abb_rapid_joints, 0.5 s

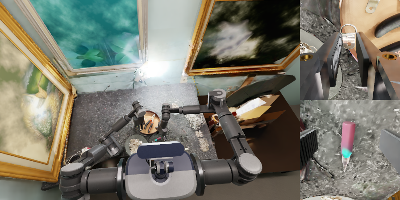R joints -11 90 -11 -81 84 73 146, 350 -57 44, -4 8 -100, -90 -43 0, 66. L joints -123 -102 144 -89 -30 118 -102, 424 98 63, -11 -2 -99, 58 -82 -5, 16. Camera -100 41 1290, 55 -3 -84, -7 -100 -1
T_ROB_R: MoveAbsJ [-10.9,89.8,-10.8,-81.0,83.7,73.5,146.3], vmax, fine, tool0;
T_ROB_R: g_MoveTo 65.5;
T_ROB_L: MoveAbsJ [-123.1,-101.6,144.2,-88.9,-29.6,117.9,-101.5], vmax, fine, tool0;
T_ROB_L: g_MoveTo 16.5;

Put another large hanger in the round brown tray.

T_ROB_R: g_MoveTo 67.7;
T_ROB_L: MoveAbsJ [-133.9,-103.7,138.1,-68.4,-31.1,107.2,-89.6], vmax, fine, tool0;
T_ROB_L: g_MoveTo 13.3;
